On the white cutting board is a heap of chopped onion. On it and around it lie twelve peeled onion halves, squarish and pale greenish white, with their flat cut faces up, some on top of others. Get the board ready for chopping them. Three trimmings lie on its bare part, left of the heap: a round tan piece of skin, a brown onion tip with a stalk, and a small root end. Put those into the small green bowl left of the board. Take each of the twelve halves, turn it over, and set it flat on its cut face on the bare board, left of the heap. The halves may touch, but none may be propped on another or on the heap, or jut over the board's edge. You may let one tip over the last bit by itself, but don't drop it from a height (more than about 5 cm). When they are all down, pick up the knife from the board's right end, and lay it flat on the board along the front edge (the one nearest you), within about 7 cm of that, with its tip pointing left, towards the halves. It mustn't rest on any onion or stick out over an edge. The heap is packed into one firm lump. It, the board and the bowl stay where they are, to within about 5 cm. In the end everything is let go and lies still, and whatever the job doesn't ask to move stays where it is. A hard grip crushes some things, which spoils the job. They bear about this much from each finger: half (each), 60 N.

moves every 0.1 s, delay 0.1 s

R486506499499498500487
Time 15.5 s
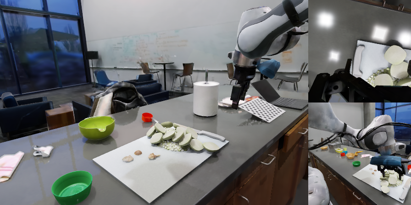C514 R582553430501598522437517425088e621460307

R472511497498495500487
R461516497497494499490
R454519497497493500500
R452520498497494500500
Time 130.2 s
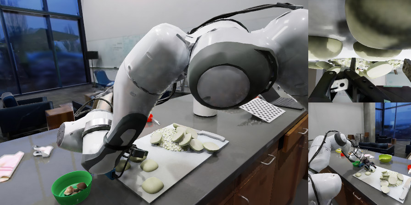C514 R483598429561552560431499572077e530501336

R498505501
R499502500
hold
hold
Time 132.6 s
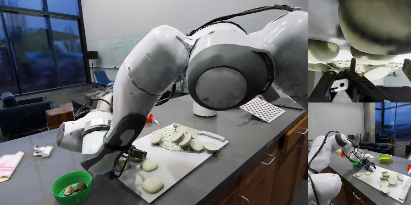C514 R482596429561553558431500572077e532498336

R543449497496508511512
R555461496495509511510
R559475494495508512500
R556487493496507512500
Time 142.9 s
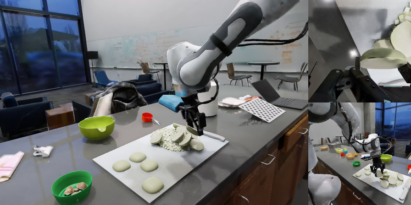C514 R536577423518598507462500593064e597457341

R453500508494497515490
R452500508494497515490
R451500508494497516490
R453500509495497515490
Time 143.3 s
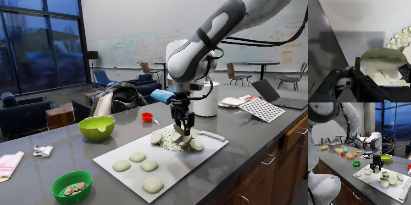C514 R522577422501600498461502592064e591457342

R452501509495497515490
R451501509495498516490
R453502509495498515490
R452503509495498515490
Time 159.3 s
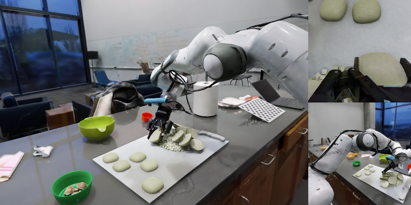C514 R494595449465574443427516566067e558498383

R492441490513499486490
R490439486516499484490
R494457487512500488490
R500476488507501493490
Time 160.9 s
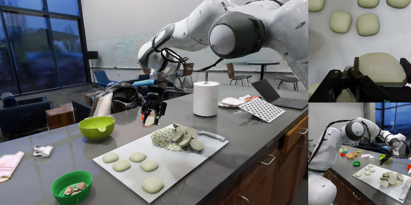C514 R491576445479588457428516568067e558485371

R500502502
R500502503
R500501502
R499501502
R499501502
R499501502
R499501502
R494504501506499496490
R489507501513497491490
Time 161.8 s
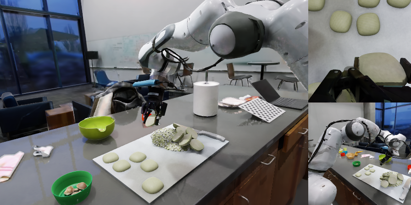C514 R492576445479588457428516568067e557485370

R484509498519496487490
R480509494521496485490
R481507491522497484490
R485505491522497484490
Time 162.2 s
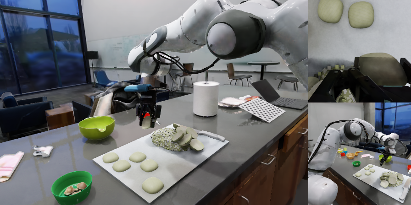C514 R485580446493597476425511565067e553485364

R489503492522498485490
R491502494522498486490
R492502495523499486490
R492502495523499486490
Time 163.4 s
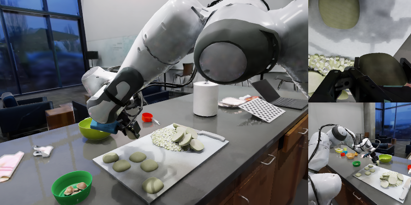C514 R471588442533583545417503556067e535493338

R485504507527497486490
R485504507527496486490
R488507507523497489490
R491508507519498491490
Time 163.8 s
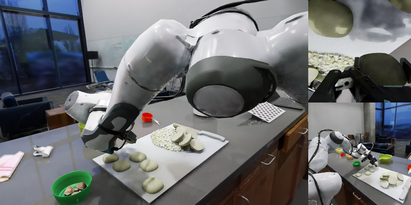C514 R468593441541566563414503552067e529503331

R494503508514499495490
R496499508510500497490
R496496507506501500490
R496495506505501501490
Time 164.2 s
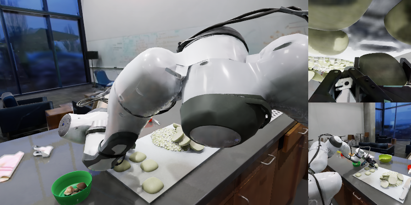C514 R467598442543558570414503550067e525511328

R496494505504501501490
R496495504503501502490
R496498504503501502490
R497499503503501502490
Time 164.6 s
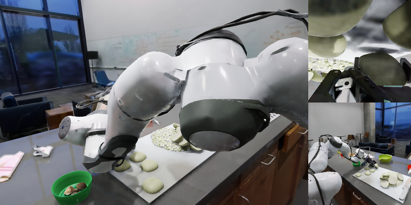C514 R467599442543557570414503550067e525512328

R497500503503501502490
R497501503503501501490
R497502503503501501490
R497502503503501501514
R497502503503501502514
R497502503502501502514
R496500503502501502507
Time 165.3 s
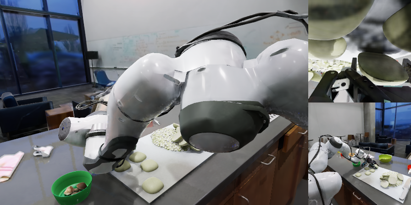C514 R467600443543556571414503550081e525513328

R496497502
R496495502
R498494501
R500496500
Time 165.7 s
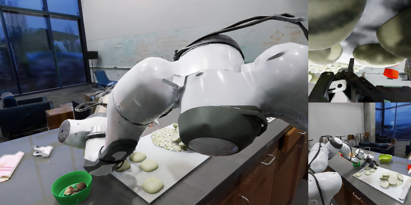C514 R466600443542556572414500551081e524514328

R502498499
R502500498
R502501498
R502501498
R502501498
R502500498
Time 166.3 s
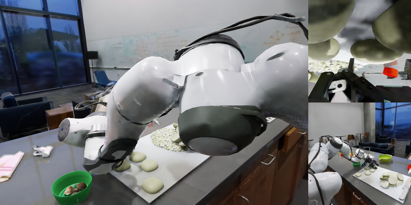C514 R466599444542556572414500551081e524514328

R502500498
R502500498
R502500498
R502500498
R502500498
R501500499
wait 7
R505481501497501501500
R510463503495502503500
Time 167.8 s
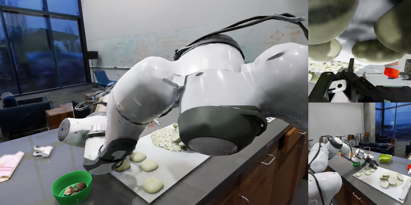C514 R466599443543556571414500551081e525512328

R521458509492503505505
R531460515489503507505
R536469517487503507500
R539480520487503508500
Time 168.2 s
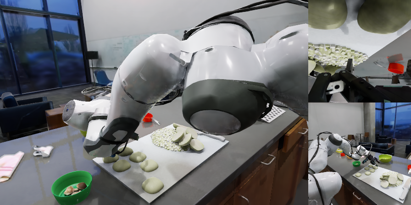C514 R473587447543563565416501555086e529503331

R539487522487502509500
R538492523488502509500
R537494523488502510500
R537494523488502510500
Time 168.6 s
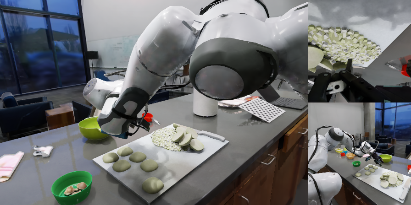C514 R485583455542572555419503558086e535493336

R535494522488502510500
R535493523488502510500
R535493523488502511500
R534493524489502510500
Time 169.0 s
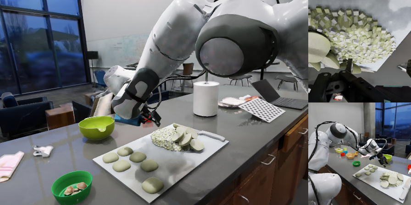C514 R497581461539581543421505561086e541486343

R535493525489502510500
R536493526490502510500
R535494525490502510500
R537493525490502510500
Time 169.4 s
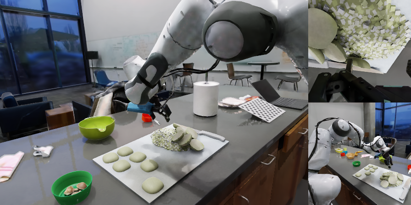C514 R509579469533589532423506563086e548482351

R537493525489503509500
R535492524490503508500
R525493519493502506500
R520493517494502505500
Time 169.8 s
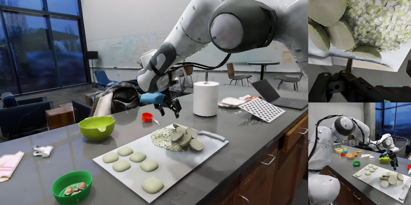C514 R520578475526594522424506565086e554479357

R515494515495502504500
R514495515495502503500
R514495515496502502500
R513495515496502502500
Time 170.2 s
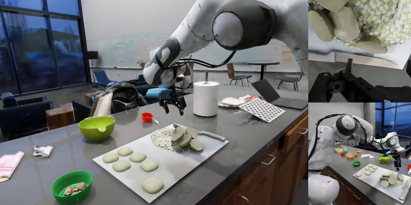C514 R525576477523596516424507565086e557479361

R511496514497502502500
R510497514498502501500
R510498513498502501500
R510499513
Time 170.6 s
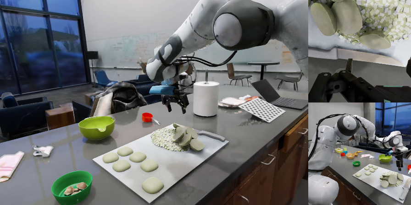C514 R528575479521597513425507566086e558479363

R509499513498501501500
R507500512
R505500511
R504501510
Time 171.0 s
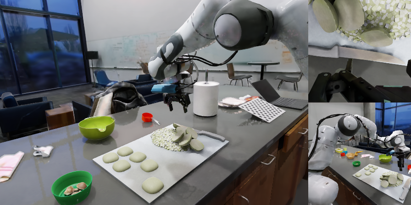C514 R529574480519597511425508566086e559479364

R503502509
R503502509
R502503508
R501503506
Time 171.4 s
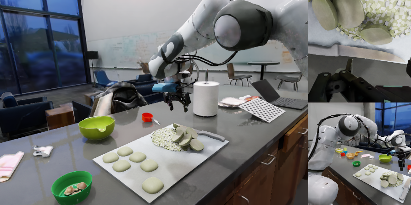C514 R530574482519598511425508566086e559480365

R500503503
hold
hold
hold
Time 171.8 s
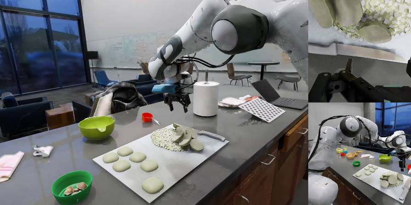C514 R530575483520597511425508566086e558481366

R501498499
R501498499
R501498499
R501499499
R501499499
R501499499
R501499499
R502511498506501494500
R504524496511502488500
R504535495514502485500
R502543495514502485500
R501544496511501490500
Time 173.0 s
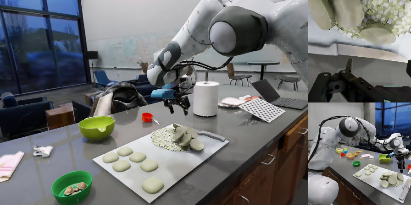C514 R530582481529594518427510568086e555483364

R503541499508501493500
R506532502506500496500
R506524504505500497500
R504515503505500498500
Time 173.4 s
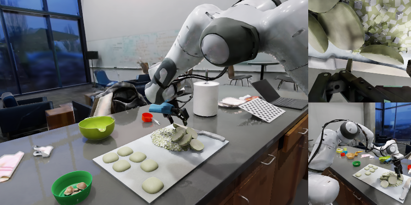C514 R530593479534592521428511568086e550486363

R502510503504500499500
R500506502504500499500
R499504502504500500500
R499504502504500500500
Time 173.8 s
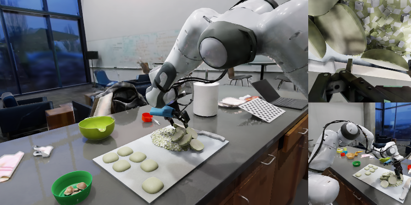C514 R531595479534591521428511569086e549487363

R499504502503500500500
R500504502503500499500
R499504502503500499500
R500504501503500499462
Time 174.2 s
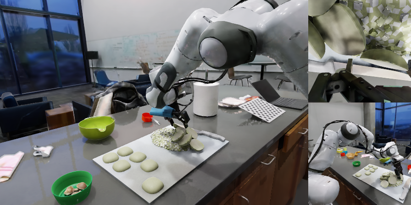C514 R531595480534591522428510569086e549487363

R500503500502500499462
R500501500501500499465
R500500500501500500475
R500499500500500500481
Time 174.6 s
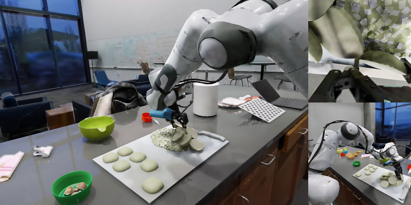C514 R531596480535591524428509569067e549488363

R500500500500500500481
R500500500500500500481
R500500500
hold
R500500500
hold
R500487501499500501490
R500475502
R497460500495500505490
R495447498492500508490
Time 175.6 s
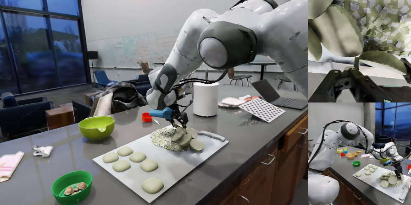C514 R530594481534591524429508570067e550486363

R491437492488500512490
R487434488485500516490
R487451488487499514490
R490470490490498510490
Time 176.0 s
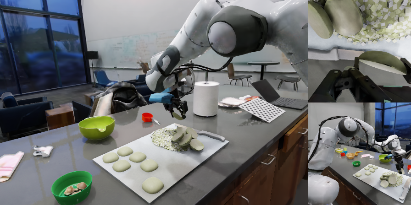C514 R529577480526595516430507571067e556481363

R492487492493498506490
R492498493494497504490
R493501494495497503490
R494500496496498503490
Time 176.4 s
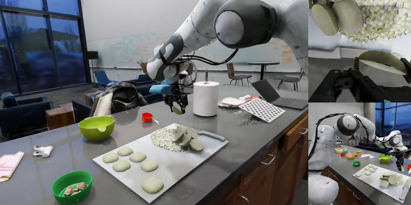C514 R528574478522597513429507570067e559478363

R497498499497498502490
R498497501
R499497501
hold
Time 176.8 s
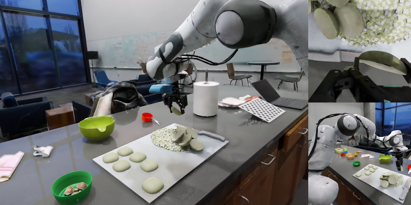C514 R527574478520597511428508568067e559478363

hold
hold
hold
hold
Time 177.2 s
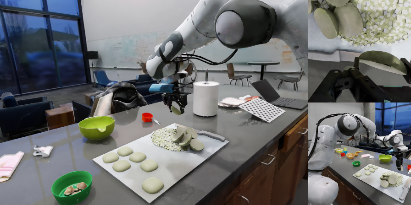C514 R527574478520597510427508568067e559478363

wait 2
R493503488497501503490
R485505475493501507490
R478506463490501511490
R483503468492501509490
R483500464492501510490
